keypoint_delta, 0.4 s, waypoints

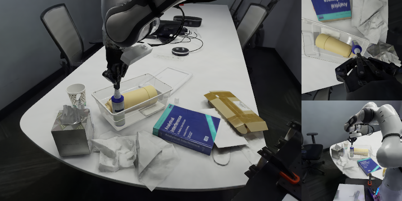R -122 399 654, -7 100 5, -52 0 -85, 0. Camera 597, 1 58 81, 100 -3 0

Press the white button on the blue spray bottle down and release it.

R499523502495500496500500504
